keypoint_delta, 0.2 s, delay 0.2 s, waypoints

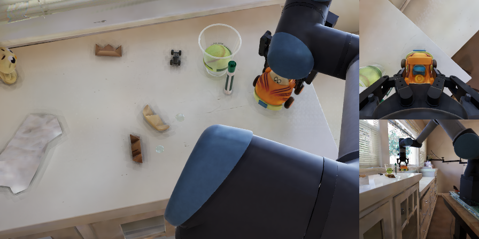R 229 923 585, 0 100 0, 79 0 -61, 63. Camera 1004, 0 89 46, 100 0 0

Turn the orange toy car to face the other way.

R504501510534500478466500521
